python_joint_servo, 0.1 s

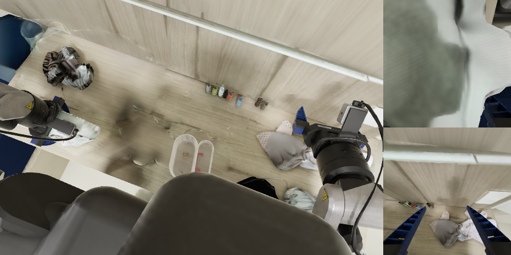R joints -5 -18 -3 -140 163 -82 97, 432 -222 256, 80 11 -59, 14 -99 -1, 102. L joints -41 98 -97 -93 -78 -24 0, 172 528 38, 0 0 -100, -100 -2 0, 101. Camera 120 20 906, 24 9 -97, 36 -93 0
right.servo_j([-0.079, -0.310, -0.049, -2.452, 2.843, -1.423, 1.688])
right.gripper.move(0.102)
left.servo_j([-0.717, 1.712, -1.689, -1.629, -1.365, -0.417, 0.007])
left.gripper.move(0.101)

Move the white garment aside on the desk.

left.servo_j([-0.706, 1.687, -1.693, -1.606, -1.357, -0.404, 0.017])
left.gripper.move(0.102)
